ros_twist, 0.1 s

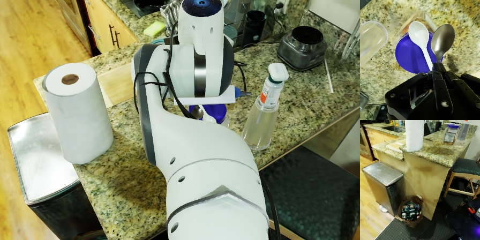R 720 -88 231, 29 -4 -96, 6 100 -2, 5. Camera 150 -5 825, 64 -4 -77, -7 -100 0

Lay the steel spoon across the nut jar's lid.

twist: {linear: {x: 0.033, y: -0.108, z: 0.003}, angular: {x: 0.00, y: -0.05, z: 0.43}}
gripper: {position: 0.000}
